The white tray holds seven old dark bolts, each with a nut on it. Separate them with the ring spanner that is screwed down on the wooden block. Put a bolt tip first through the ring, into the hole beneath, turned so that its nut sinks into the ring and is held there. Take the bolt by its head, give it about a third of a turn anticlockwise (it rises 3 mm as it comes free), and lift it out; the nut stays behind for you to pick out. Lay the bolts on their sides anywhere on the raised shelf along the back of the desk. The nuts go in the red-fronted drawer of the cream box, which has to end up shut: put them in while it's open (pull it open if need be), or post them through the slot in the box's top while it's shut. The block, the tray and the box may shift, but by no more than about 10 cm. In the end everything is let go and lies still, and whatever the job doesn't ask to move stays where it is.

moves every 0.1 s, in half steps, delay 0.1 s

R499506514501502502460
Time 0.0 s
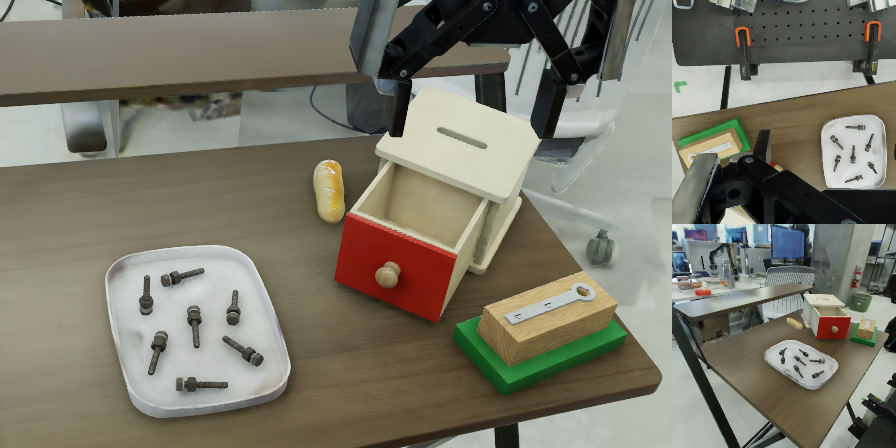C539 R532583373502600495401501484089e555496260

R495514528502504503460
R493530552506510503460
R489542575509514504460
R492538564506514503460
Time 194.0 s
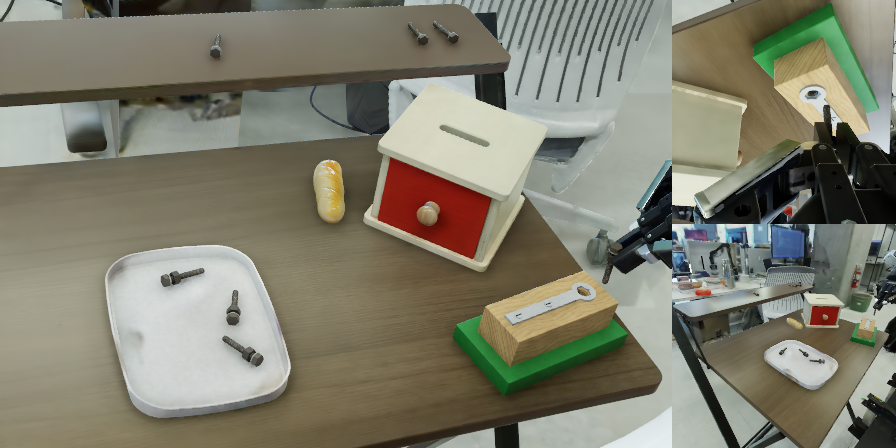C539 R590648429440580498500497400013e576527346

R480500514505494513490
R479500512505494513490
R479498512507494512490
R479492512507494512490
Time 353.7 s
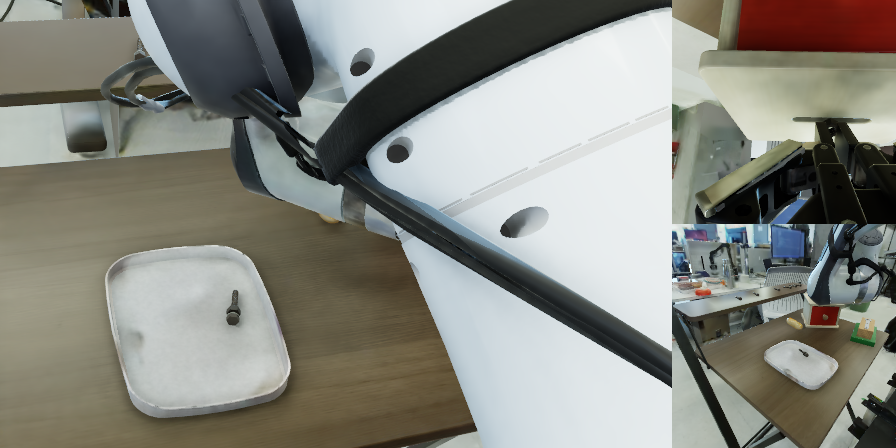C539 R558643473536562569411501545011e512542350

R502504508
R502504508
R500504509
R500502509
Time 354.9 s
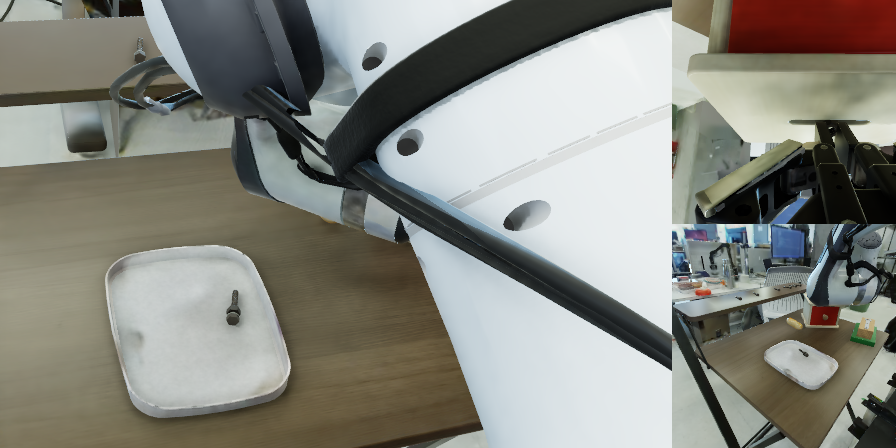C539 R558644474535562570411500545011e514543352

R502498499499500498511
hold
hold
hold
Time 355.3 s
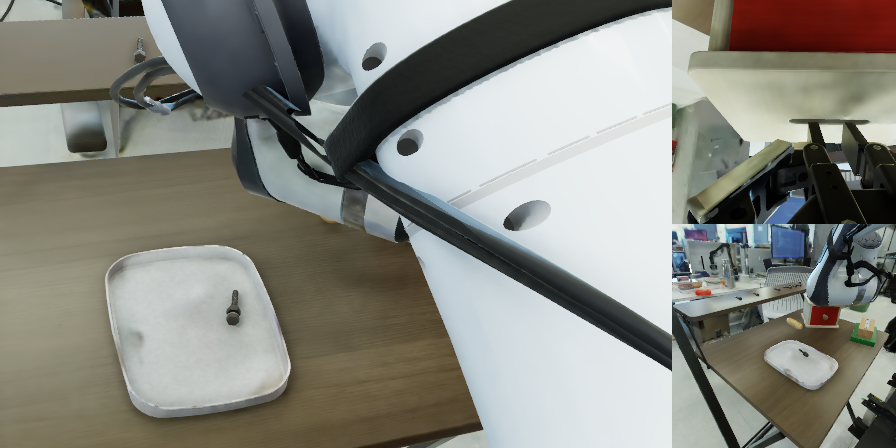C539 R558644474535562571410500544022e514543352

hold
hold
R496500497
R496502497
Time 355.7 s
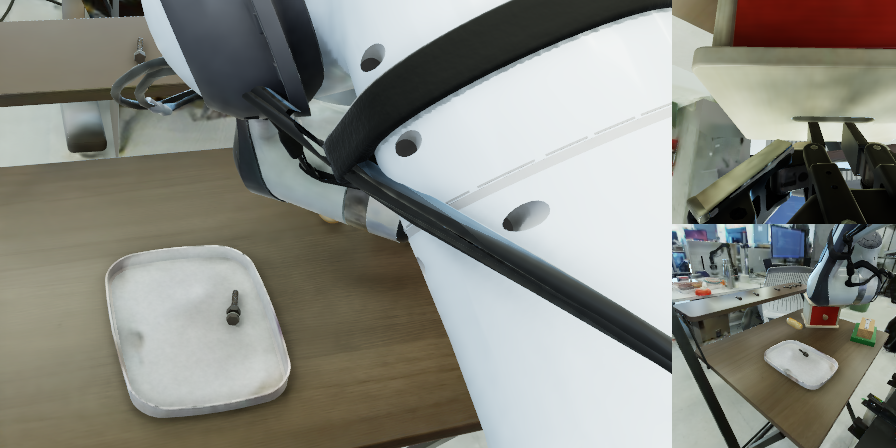C539 R559644474536561571411501545022e513543351

hold
hold
hold
hold
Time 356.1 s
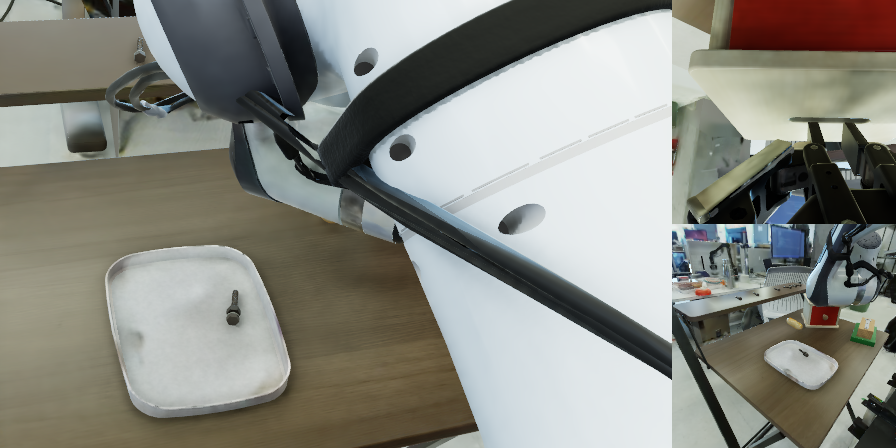C539 R558644474536561570411501545022e513543351

hold
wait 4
R498482497
R496466493
R483450478499498503500
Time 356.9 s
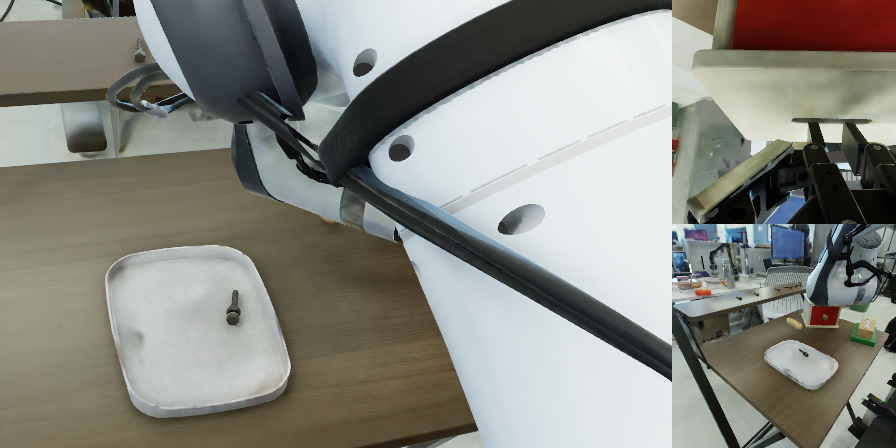C539 R558643474536561570411501545022e513543351

R468440460496494505500
R448450437493490504500
R438462418490488506500
R428476405490486506500
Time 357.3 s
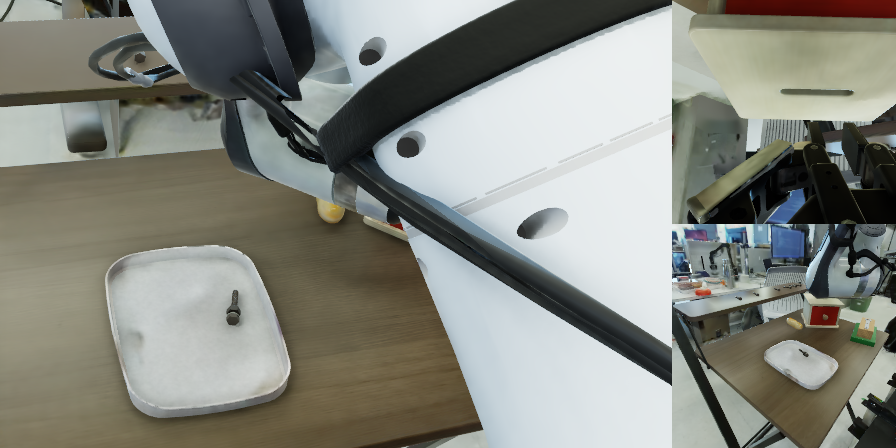C539 R554637472534561571410501543022e512537348

R443486420491488505500
R442490422493486504500
R442492422493484504500
R435494417494482501500e514440455
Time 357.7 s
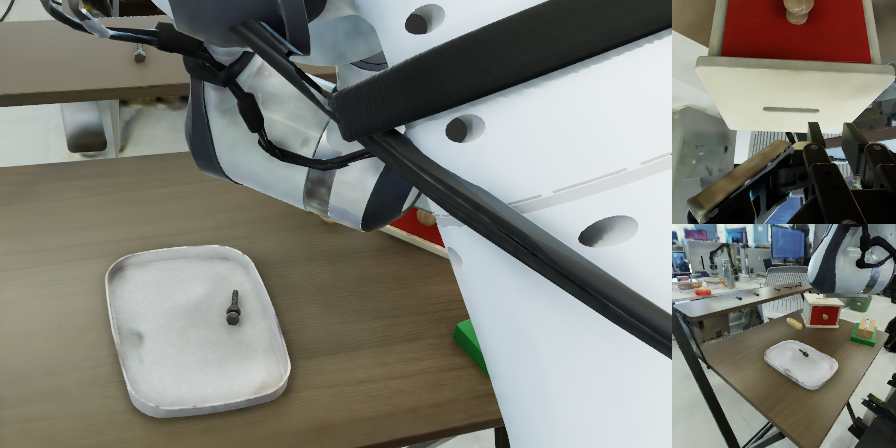C539 R545637463529566570408500538022e511529342

R445490430497484502500e510448460
R441492428495484503500
R437496425496484505500
R434500420496484505500
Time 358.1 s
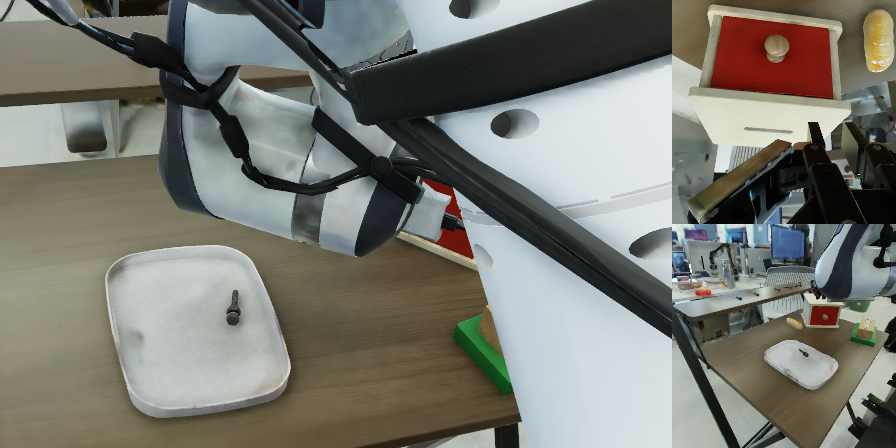C539 R537638454524569569405502531022e512524338

R444496433498486505500
R441500432497486506500
R437502432497484506500
R429504427497482506500
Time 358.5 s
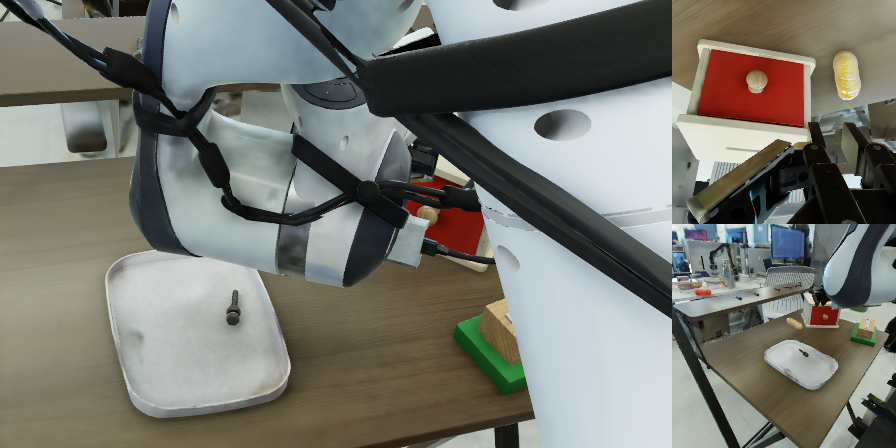C539 R528641445518572567403503524022e511521334

R441500439498486505500
R440504438497486506500
R437508437497484506500
R430514434497484506500e495482475
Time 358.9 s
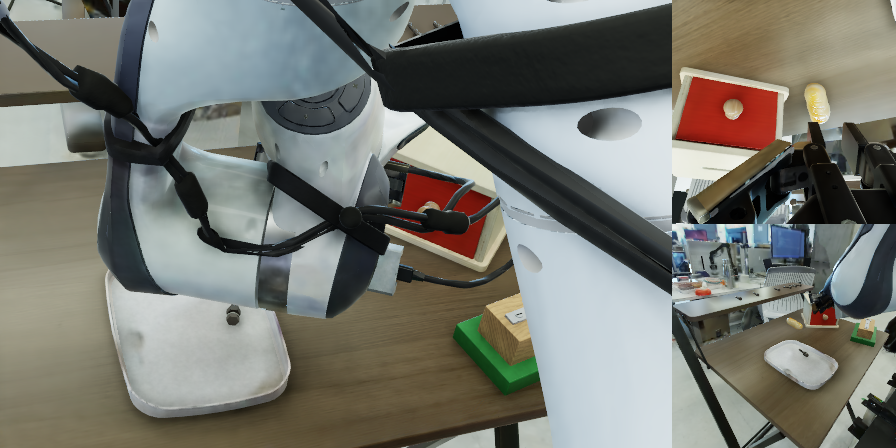C539 R520644437513575565401503517022e511519332

R443508445498486505500e494486478
R443514445498488505500
R443520445498486505500
R445524448500486504500
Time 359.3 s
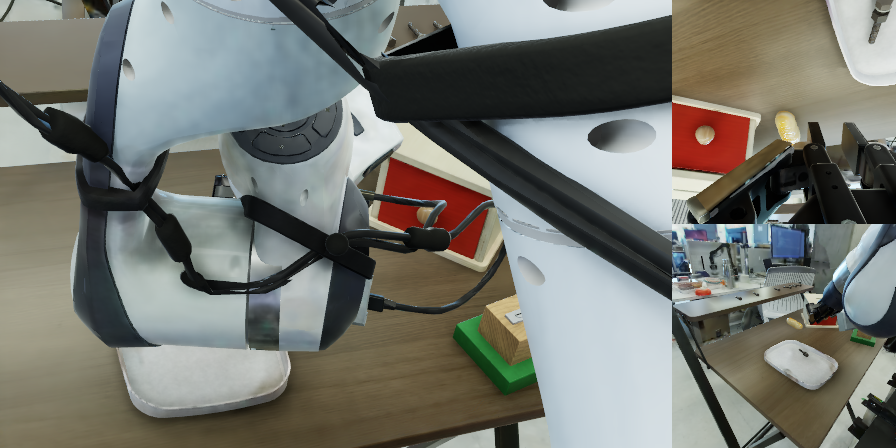C539 R511649430508577563400502509022e509519330

R447538454500488504500
R452546463500488504500
R457546473500490504500
R473546488502492503500
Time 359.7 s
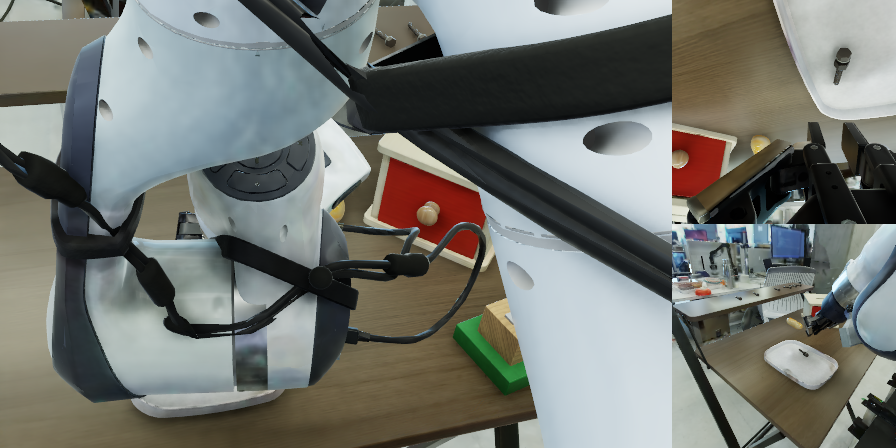C539 R503656422503580560400502502022e507521330

R482540501503496505500
R488534511506496506500e487536526
R488528516506498506500e489534525
R491520517506498506500
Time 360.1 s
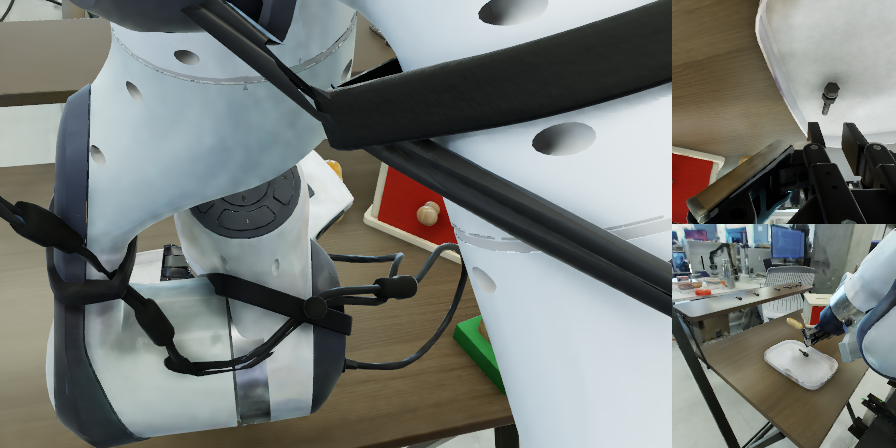C539 R502661421502580560400503500022e505524332

R491516517506498506500
R490514515506498506500
R491514517506500506500
R493516516506500506500
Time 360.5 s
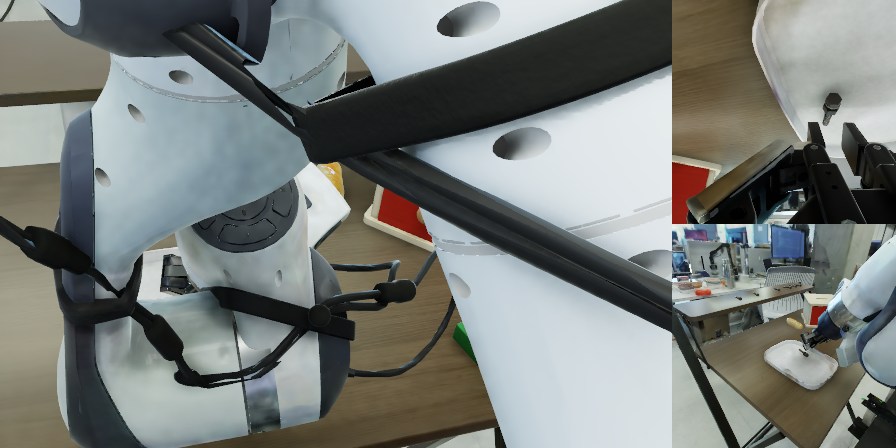C539 R502664421502580559400503500022e503527334

R490512515506500506500
R491508512506500506500
R490504510507500508500
R491500508507500508500
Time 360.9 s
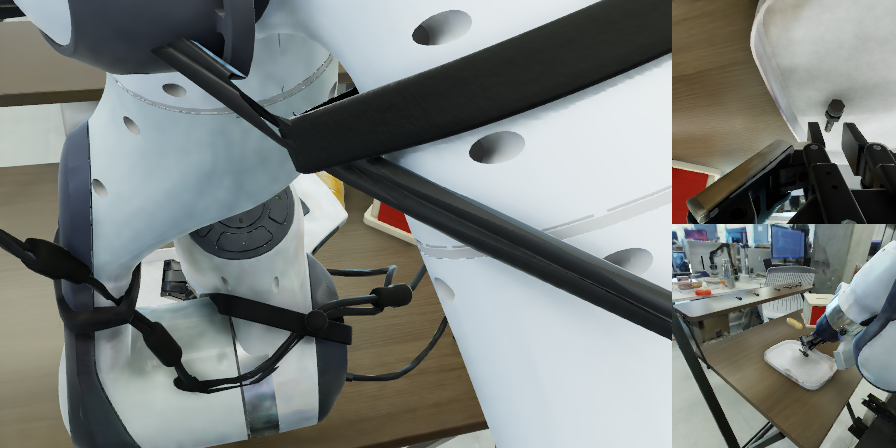C539 R502666422503580560400504500022e503529335

R491498508505498509500e499508507
R490498506504498507500
R496498505503500505500
hold
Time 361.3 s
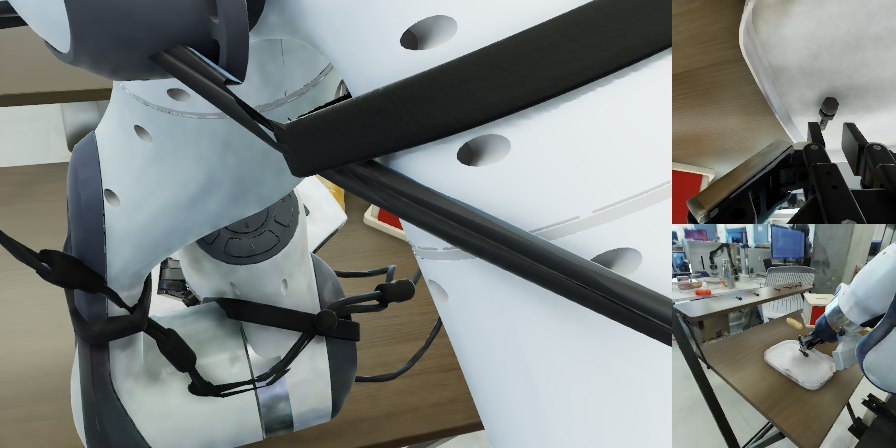C539 R501666423500579561400501500022e502530335

hold
hold
hold
hold
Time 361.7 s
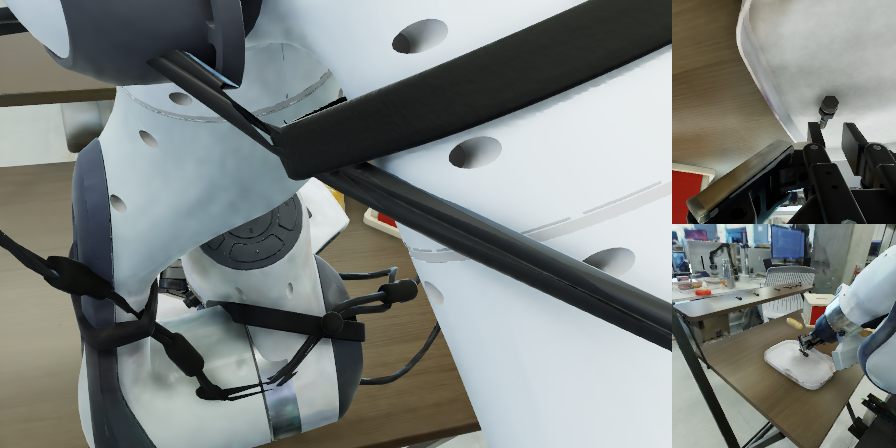C539 R501666424500579561400500500022e502530336

hold
hold
R500500496
R500500496
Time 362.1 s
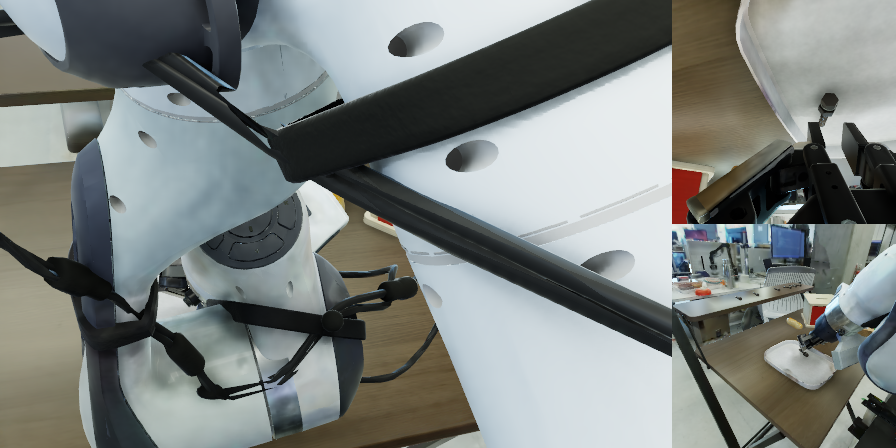C539 R500666424500579562400500500022e502530335

R503502496
hold
hold
hold
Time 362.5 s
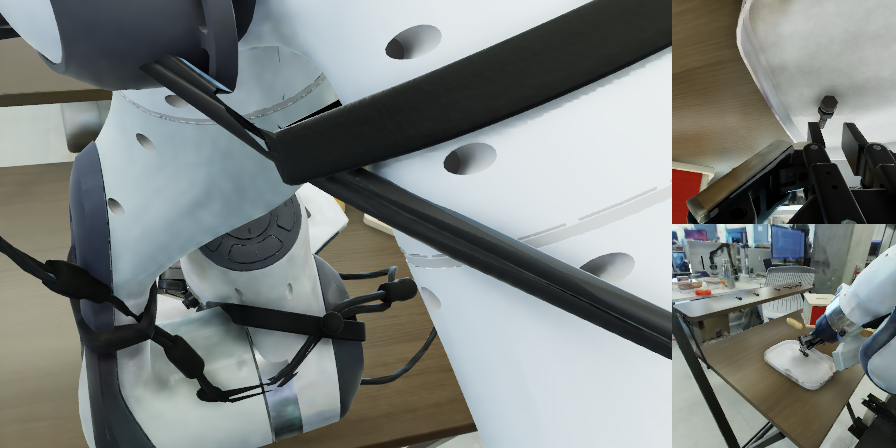C539 R501666423500579561400500500022e502530335

R501504502
R500506504
R500510504
R499512507
R499514510
R497516511
R496516514
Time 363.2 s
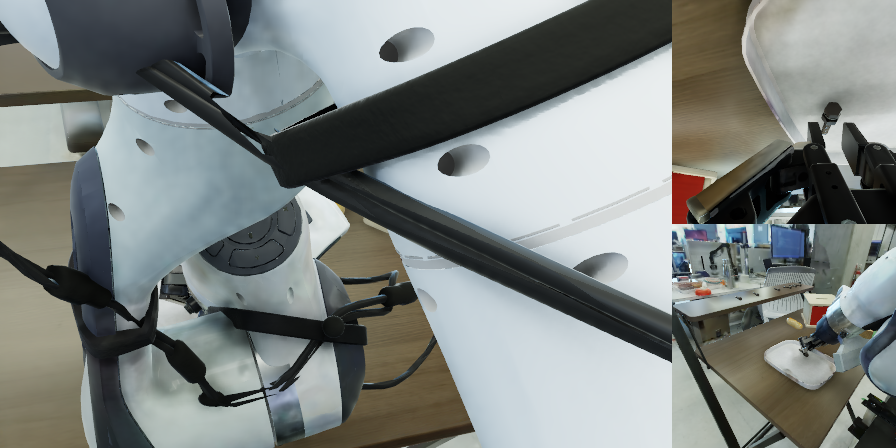C539 R501668423501579561400501500022e501531335

R496516514
R494516515e488522507
R493516513e488522507
R495512512
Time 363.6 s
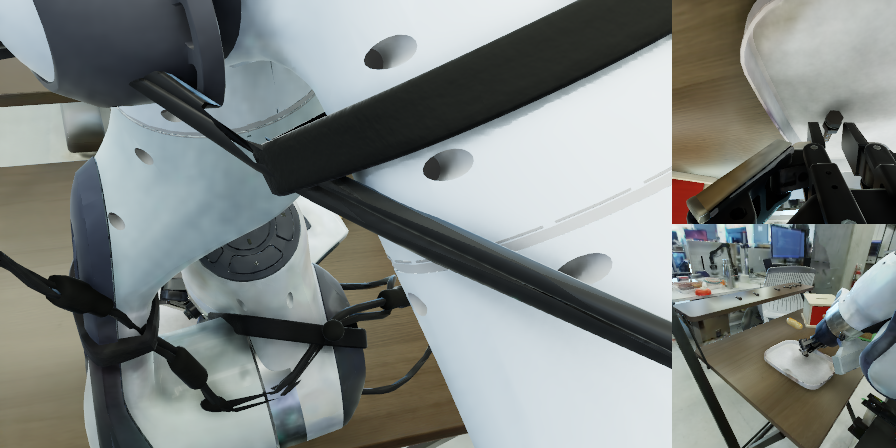C539 R501669423501580561400501500022e501532336

R495508512
R492504511
R491502512
R492502511
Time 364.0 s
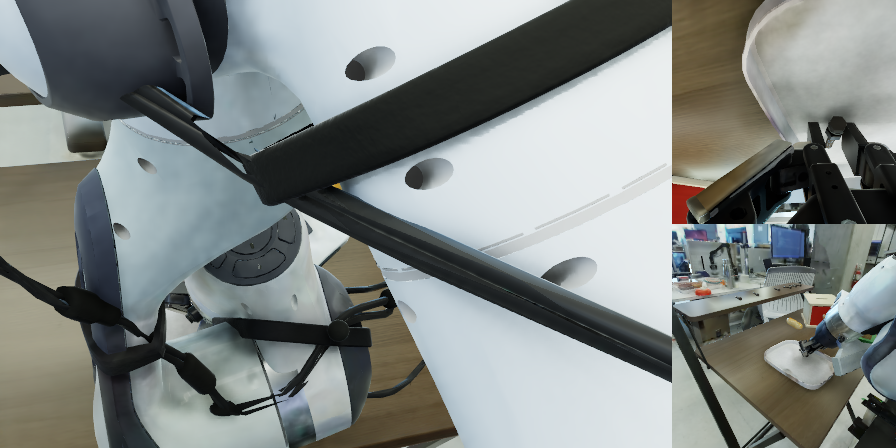C539 R502671423501580560400501500022e500534336

R492502511
R494502510
R497502506
R497500504
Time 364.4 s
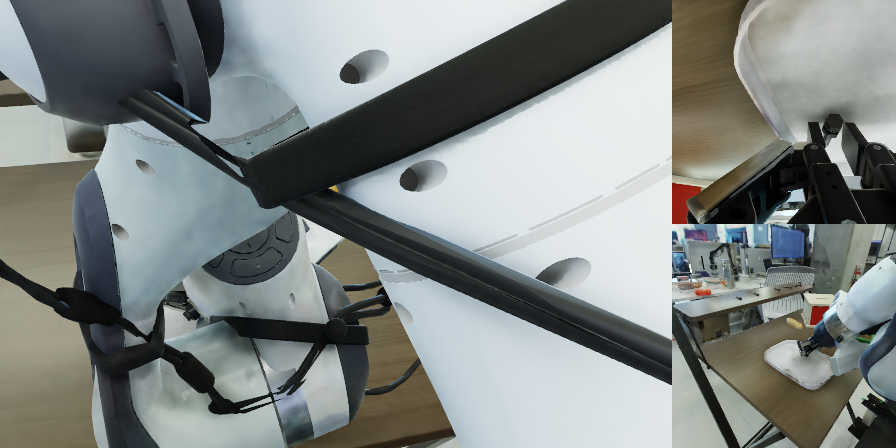C539 R501671424500579561400500500022e500534336

hold
hold
hold
hold
R502498499500500500478
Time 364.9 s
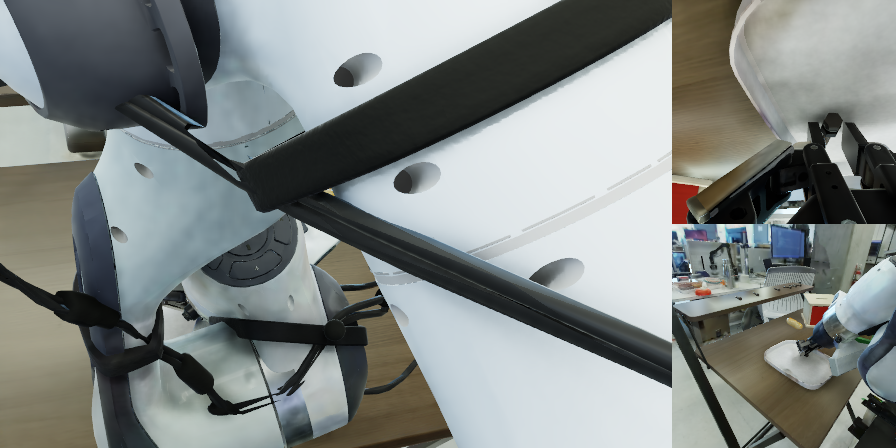C539 R501671425500579561400500500022e499535337

R502498499500500500478
R501498497500500500481
R501498497500500500487
R501498497500500500487
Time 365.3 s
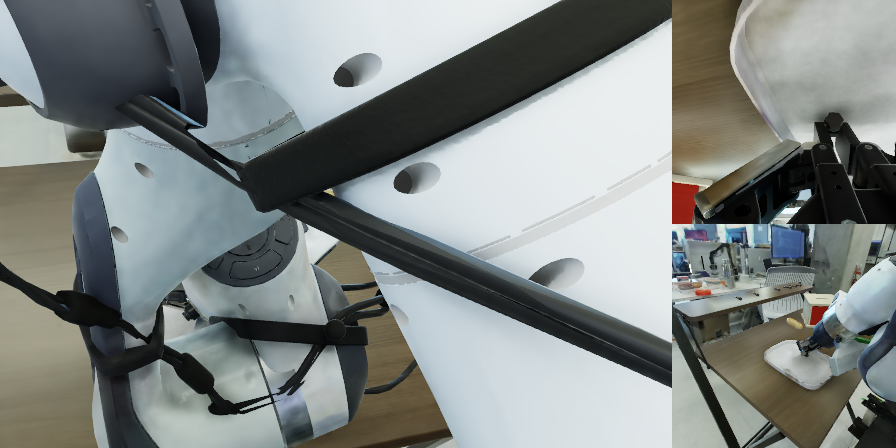C539 R501671425500579562400500500013e499534336

R501500497500500500487
R501482497
R501466497
R505442497494506501490
R509424492487512501490
R533414489473524501490
R549410486465532504490
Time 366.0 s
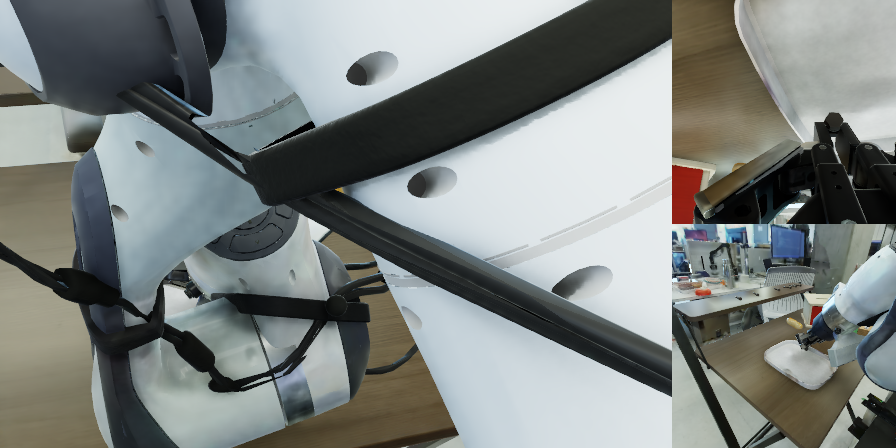C539 R502665427502579561400501502013e500530334

R563416481460536506490
R572428478457538508490
R576442476456538511490
R572454478456538516490
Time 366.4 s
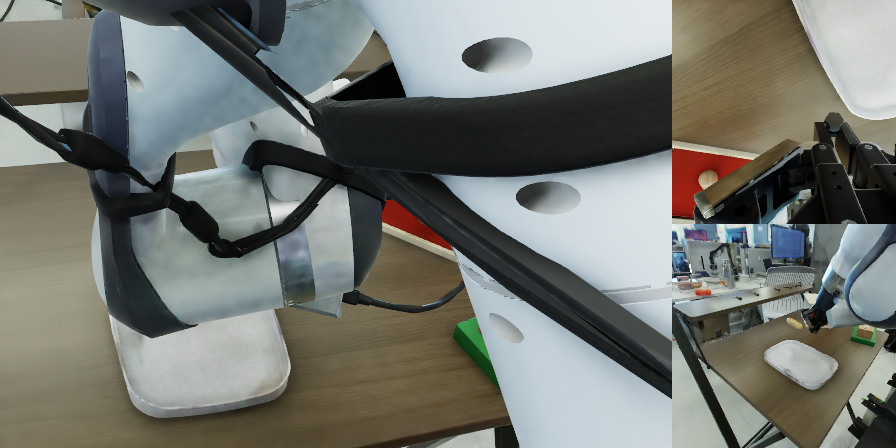C539 R512654428511588546402501522013e507518326

R565462484458538519490
R561464491459538521490
R557468495462538522490
R558470502464540525490
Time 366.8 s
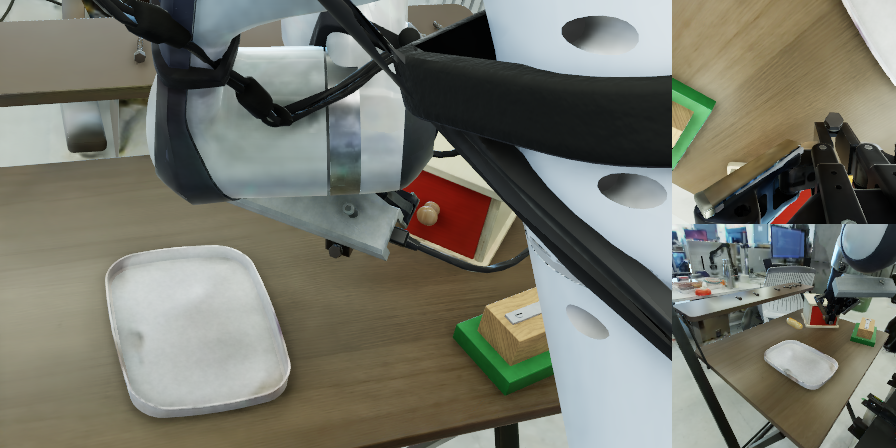C539 R525648426513596524409502541013e514512324

R555472504465540527490
R553472505466540529490
R552472507468540532490
R549474509469540534490
